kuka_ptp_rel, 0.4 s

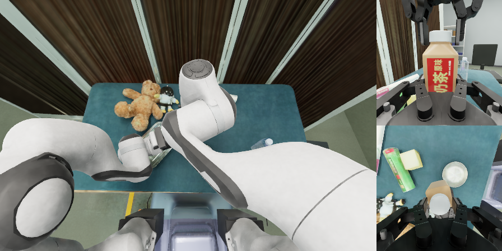R joints 22 -5 6 -130 1 125 66, 444 -12 264, 0 0 -100, -99 -12 0, 50. L joints 22 20 -26 -149 -110 102 126, 442 -7 183, 34 -94 0, -94 -34 0, 50. Camera 198 3 858, 38 1 -92, 0 -100 -1

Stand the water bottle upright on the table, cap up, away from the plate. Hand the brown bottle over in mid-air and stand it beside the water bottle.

R: PTP_REL {A1 -0.08, A2 -0.01, A3 0.09, A4 -0.01, A5 -0.08, A6 -0.12, A7 -0.02}
R: GRIP(0.1)
L: GRIP(10.5)
